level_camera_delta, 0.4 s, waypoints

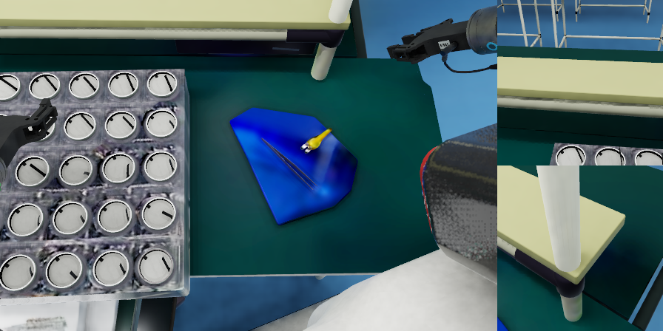R 260 550 435, -36 81 46, 78 -1 62, 25. L -273 508 284, -11 58 81, 99 1 13, 62. Camera 700, 4 92 39, 100 -4 0

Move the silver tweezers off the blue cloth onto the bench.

R392548395462491467501
